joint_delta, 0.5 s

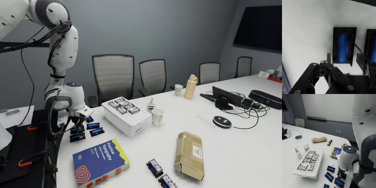R joints 18 48 4 -147 18 196 6, 333 119 21, -1 0 -100, 6 100 0, 60. Camera 293 -611 664, 47 76 -45, 87 -49 8

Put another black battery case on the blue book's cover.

R497511501507497505501499
